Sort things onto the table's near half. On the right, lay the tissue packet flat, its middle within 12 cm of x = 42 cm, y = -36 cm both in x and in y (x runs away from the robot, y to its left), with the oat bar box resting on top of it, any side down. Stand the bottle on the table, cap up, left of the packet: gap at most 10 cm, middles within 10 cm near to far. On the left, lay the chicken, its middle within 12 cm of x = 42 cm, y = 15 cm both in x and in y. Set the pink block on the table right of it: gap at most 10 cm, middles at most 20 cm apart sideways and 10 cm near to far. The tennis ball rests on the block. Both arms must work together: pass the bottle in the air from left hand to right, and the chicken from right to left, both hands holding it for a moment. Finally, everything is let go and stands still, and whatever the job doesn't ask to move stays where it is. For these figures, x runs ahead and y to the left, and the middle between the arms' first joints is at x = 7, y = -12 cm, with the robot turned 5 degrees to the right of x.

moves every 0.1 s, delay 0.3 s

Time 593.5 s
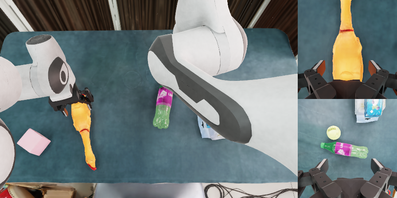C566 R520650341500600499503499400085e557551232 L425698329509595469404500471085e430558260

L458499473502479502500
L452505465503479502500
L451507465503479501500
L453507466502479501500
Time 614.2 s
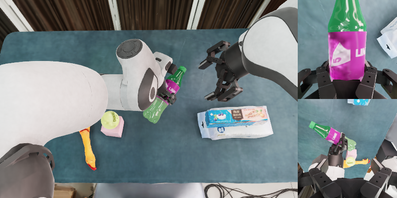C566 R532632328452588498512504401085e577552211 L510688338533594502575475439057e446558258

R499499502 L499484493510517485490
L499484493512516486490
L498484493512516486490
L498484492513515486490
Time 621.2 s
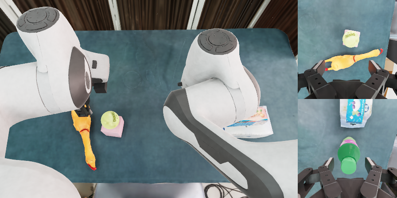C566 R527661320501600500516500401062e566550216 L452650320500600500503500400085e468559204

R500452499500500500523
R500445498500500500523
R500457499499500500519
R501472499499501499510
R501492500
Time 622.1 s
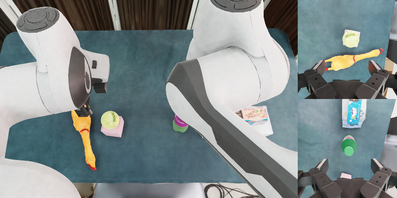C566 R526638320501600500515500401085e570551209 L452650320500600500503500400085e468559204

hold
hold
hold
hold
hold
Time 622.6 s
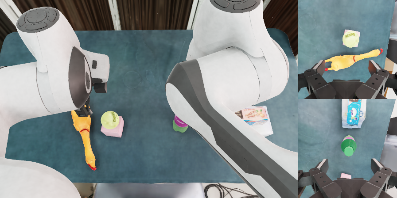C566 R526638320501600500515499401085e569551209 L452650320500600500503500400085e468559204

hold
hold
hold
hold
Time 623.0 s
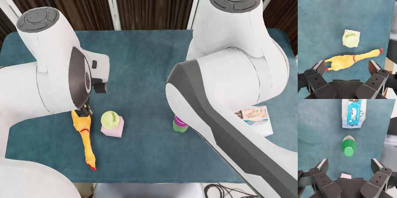C566 R526638320501600500515500401085e569551209 L452650320500600500503500400085e468559204

done
